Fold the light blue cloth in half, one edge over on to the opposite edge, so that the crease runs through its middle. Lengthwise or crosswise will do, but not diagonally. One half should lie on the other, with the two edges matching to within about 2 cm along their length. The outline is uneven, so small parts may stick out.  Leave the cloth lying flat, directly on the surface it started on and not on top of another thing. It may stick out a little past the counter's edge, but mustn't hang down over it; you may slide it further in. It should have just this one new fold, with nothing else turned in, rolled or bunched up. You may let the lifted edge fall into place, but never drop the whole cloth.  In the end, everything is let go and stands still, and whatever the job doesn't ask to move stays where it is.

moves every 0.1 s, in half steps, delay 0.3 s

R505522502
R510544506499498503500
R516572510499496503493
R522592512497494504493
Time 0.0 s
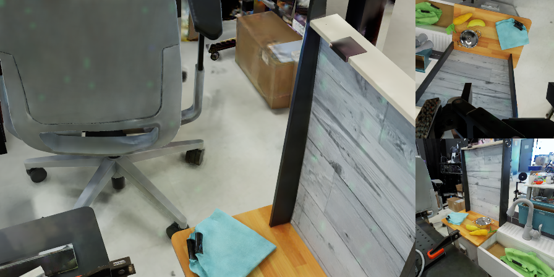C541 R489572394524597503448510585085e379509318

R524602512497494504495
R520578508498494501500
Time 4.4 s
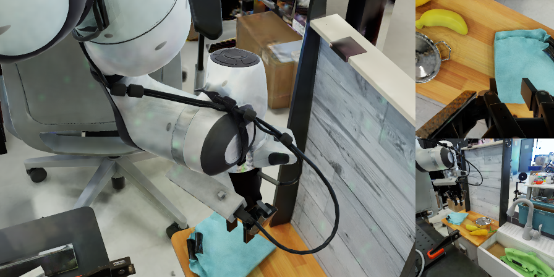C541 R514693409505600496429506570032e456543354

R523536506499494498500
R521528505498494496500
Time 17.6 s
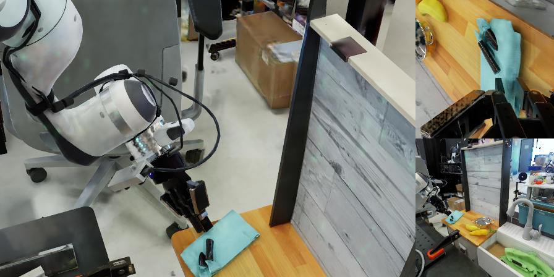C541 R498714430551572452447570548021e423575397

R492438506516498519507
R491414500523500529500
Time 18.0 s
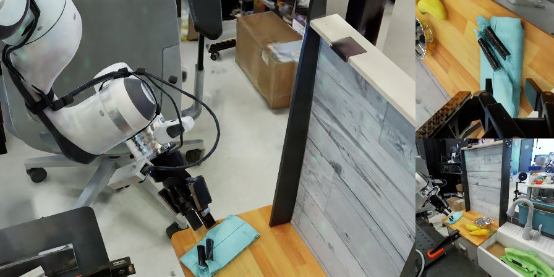C541 R498713431551573454447569549040e423574397

R486416480522498529500
R478438480516498523500
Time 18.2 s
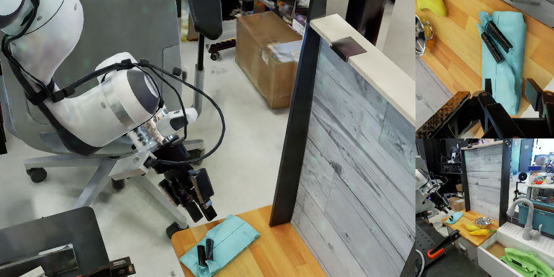C541 R499708433548577457444564552042e424568395

R472464485511496517500
R469482491506496512500
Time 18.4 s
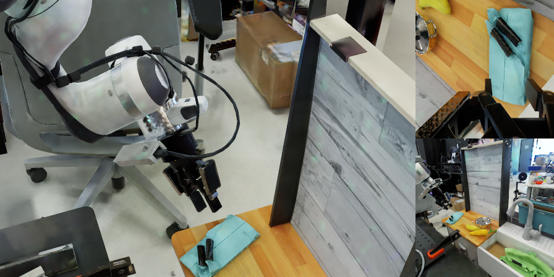C541 R501701432542582462441557557042e428561391

R472492494505496509500
R478494496504496507500
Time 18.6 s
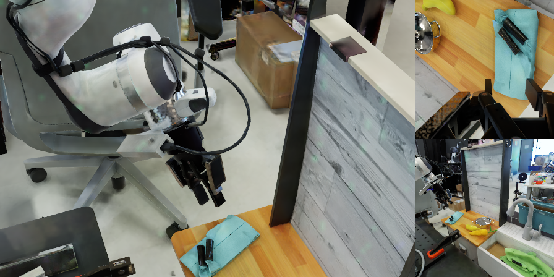C541 R502697431539585464439553559042e430555388

R482494496505496506500
R485492496505496506500
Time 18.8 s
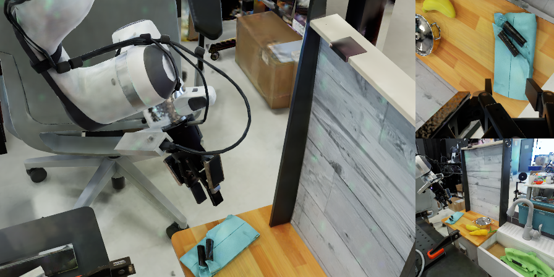C541 R500696431538586465438552559042e430554387

R488490495503498505500
R493490495
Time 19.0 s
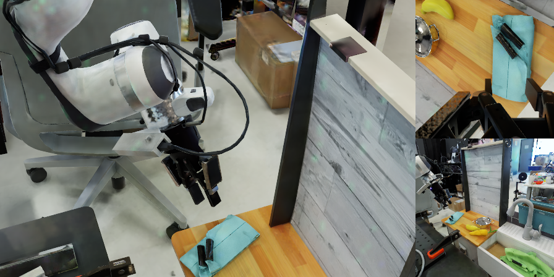C541 R499696431537586465437551559042e430553387

R496492497
hold
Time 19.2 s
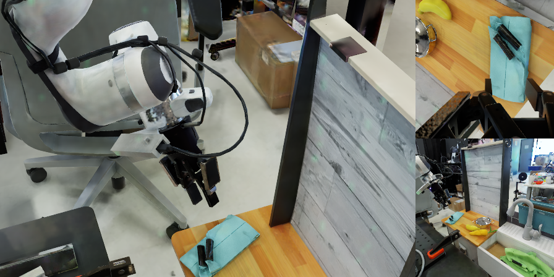C541 R498696431537587466436550559042e430552387

hold
R503504501
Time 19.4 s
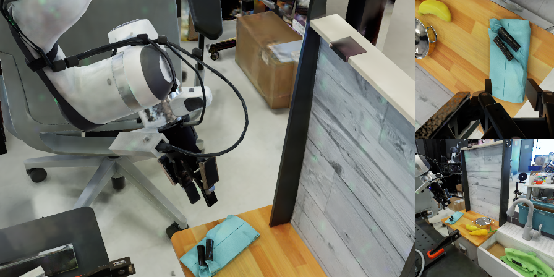C541 R498695430536587467436549559042e430551386

R503506501
R504504503
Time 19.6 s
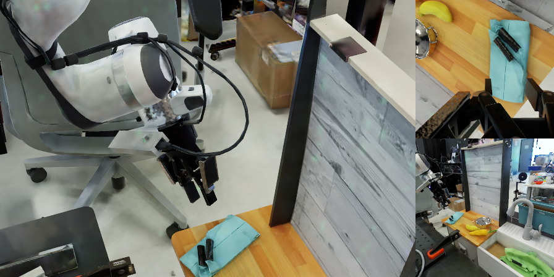C541 R497695430535588467435548559042e430550385

R504504503
R504504503
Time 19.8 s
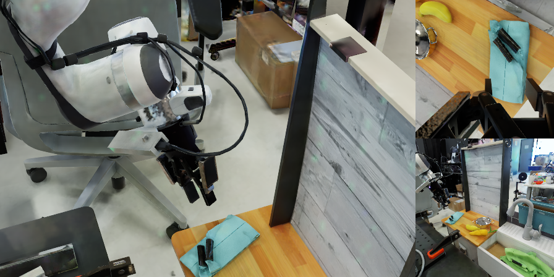C541 R497695430535588467435548559042e430550385

R504504503
R504504503
R504504503
R504504503
R504504503
R504504503
R504502504
R504500504
R504500503
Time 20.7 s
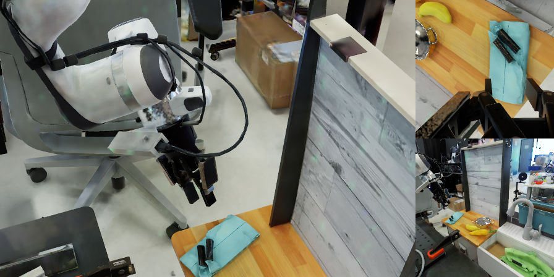C541 R497695430535588467435548559042e430551385

hold
hold
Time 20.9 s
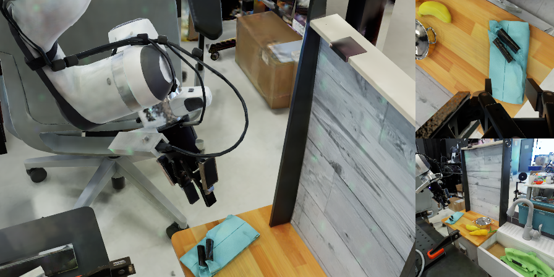C541 R497695430535588467435548559042e430551385

hold
hold
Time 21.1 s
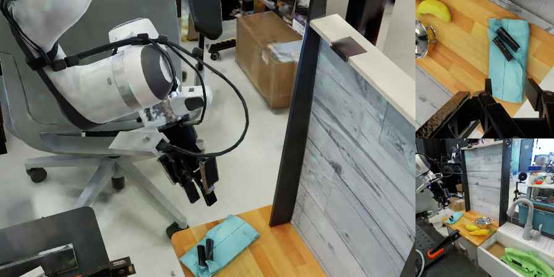C541 R498695430535588467435548559042e430551386

hold
hold
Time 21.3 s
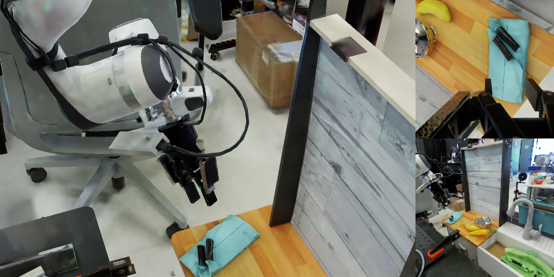C541 R498695430535588467435548559042e430551386

hold
hold
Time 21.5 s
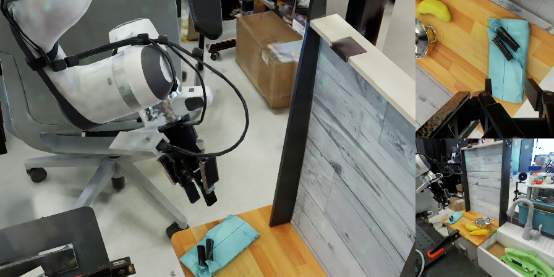C541 R498695430535588467435548559042e430551386

hold
hold
